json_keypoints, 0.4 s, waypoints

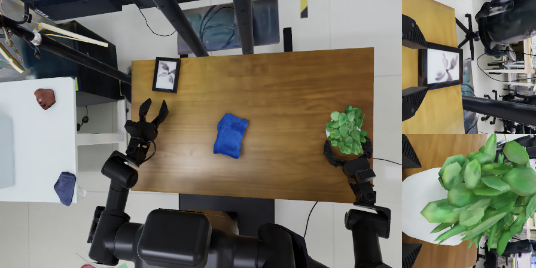R 317 -504 9, 89 29 -35, 31 -95 0, 108. L 443 233 81, 86 -12 -50, -13 -99 0, 61. Camera 310 -182 1126, 0 21 -98, 1 -98 -21
{"right": {"points": [210.4, -538.8, 50.5, 297.4, -443.0, 8.8, 337.4, -564.4, 9.0]}, "left": {"points": [340.6, 247.4, 140.9, 438.1, 193.3, 81.0, 448.8, 273.5, 80.7]}}

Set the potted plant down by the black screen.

{"right": {"points": [243.0, -527.8, 50.8, 329.8, -431.8, 9.4, 370.1, -552.7, 9.7]}, "left": {"points": [340.8, 247.4, 141.2, 438.4, 193.7, 81.2, 448.9, 273.0, 80.8]}}
